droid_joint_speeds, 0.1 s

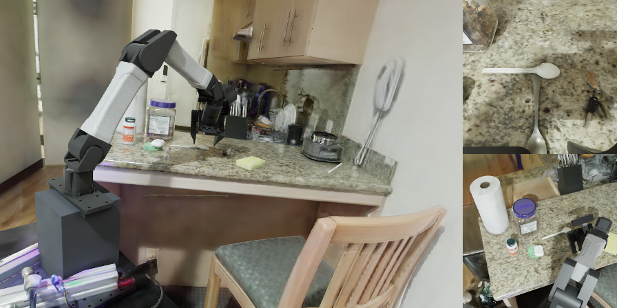R joints -4 120 93 -34 -33 -44, 485 33 67, 44 52 -73, 75 -66 -2, 74. Camera -302 -637 351, 79 54 -29, 60 -79 15

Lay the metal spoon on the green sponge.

[0.14, 0.18, 0.09, 0.17, 0.09, 0.15, 0.60]
